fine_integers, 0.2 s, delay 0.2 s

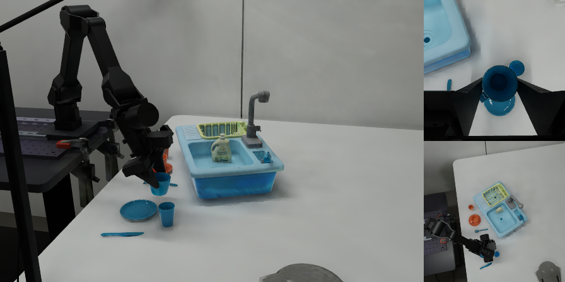R 370 -214 102, 43 0 -90, 0 -100 0, 53. Camera 695 -1136 590, -18 91 -37, 98 20 0
37010,-21427,10188,30614,78,7007,5305

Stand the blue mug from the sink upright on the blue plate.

30968,-22354,6597,30396,-1124,7418,4676
